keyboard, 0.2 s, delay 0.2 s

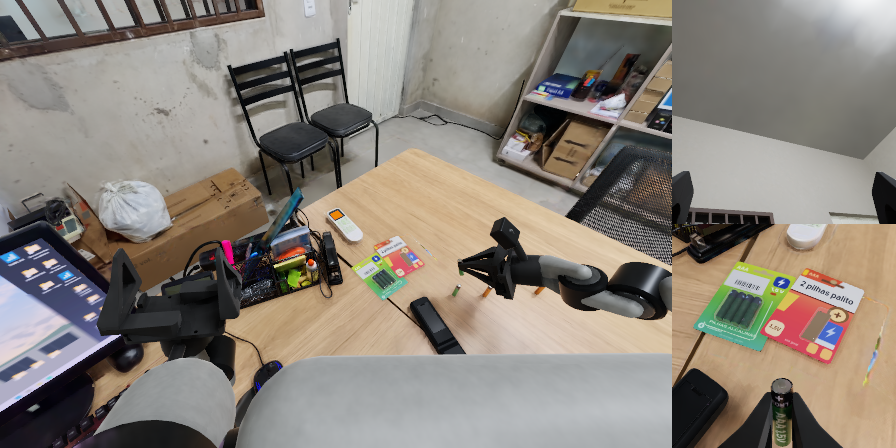R 264 482 341, -71 52 48, 55 -1 84, 9. L -180 230 175, 18 -95 26, 95 23 19, 89. Base. Camera 602, -2 72 70, 100 2 0

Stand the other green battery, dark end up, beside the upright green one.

R> d3 f41 s11 i3 e2 j6 x9 B 0 0 -0.1
